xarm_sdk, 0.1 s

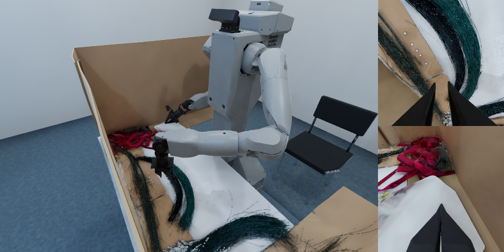R 325 -330 52, 76 -29 -58, -35 -94 0, 0. L 601 153 108, -1 -3 -100, -84 54 -1, 24. Camera 850 728 821, -47 -68 -56, -82 57 0
right.set_servo_cartesian([324.6, -330.0, 51.9, -180.0, -54.3, -20.8])
right.set_gripper_position(0)
left.set_servo_cartesian([601.5, 153.2, 108.3, -179.5, -1.5, -122.8])
left.set_gripper_position(231)

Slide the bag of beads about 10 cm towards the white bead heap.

right.set_servo_cartesian([321.5, -312.6, 38.2, -180.0, -52.4, -20.6])
left.set_servo_cartesian([599.9, 152.6, 106.5, -179.5, -1.4, -123.0])
left.set_gripper_position(247)
